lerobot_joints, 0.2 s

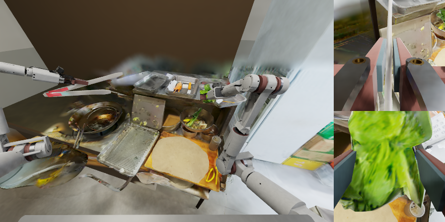R joints 151 -104 -90 -111 -17 120 -10, 641 -227 452, 78 -1 -63, 3 -100 6, 57. L joints -140 -62 80 -97 -68 101 25, 713 462 513, 60 -62 -50, -72 -69 -1, 7. Torso joints 615. Base. Head 0 38. Camera 112 -1 782, 78 0 -62, 0 -100 0
{"right_j1.pos": 150.8, "right_j2.pos": -103.8, "right_j3.pos": -90.4, "right_j4.pos": -110.9, "right_j5.pos": -16.5, "right_j6.pos": 120.0, "right_j7.pos": -9.7, "right_grip.pos": 73, "left_j1.pos": -139.8, "left_j2.pos": -61.5, "left_j3.pos": 80.4, "left_j4.pos": -97.2, "left_j5.pos": -67.8, "left_j6.pos": 101.5, "left_j7.pos": 25.4, "left_grip.pos": 9, "t1.pos": 615.2, "forward.pos": 0.0, "left.pos": 0.0, "turn_left.pos": 0.0, "pan.pos": 0.0, "tilt.pos": 38.0}

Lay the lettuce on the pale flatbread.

{"right_j1.pos": 147.3, "right_j2.pos": -109.4, "right_j3.pos": -97.7, "right_j4.pos": -117.7, "right_j5.pos": -20.8, "right_j6.pos": 122.9, "right_j7.pos": -5.6, "right_grip.pos": 65, "left_j1.pos": -139.8, "left_j2.pos": -61.5, "left_j3.pos": 80.4, "left_j4.pos": -97.2, "left_j5.pos": -67.8, "left_j6.pos": 101.5, "left_j7.pos": 25.4, "left_grip.pos": 0, "t1.pos": 615.2, "forward.pos": -0.1, "left.pos": 0.1, "turn_left.pos": 0.0, "pan.pos": 0.0, "tilt.pos": 37.8}
